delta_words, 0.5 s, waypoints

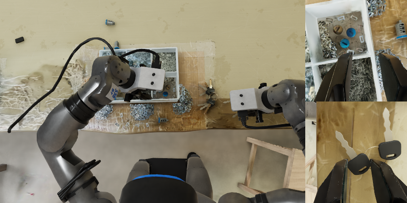R 220 649 116, -28 96 -3, -5 2 100, 22. L -39 607 156, 47 88 -9, -16 -2 -99, 27. Camera 690, -5 98 21, 100 5 0

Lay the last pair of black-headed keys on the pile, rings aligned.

R left 48 up 13 away 22 cw 25 close 22 L right 0 close 1
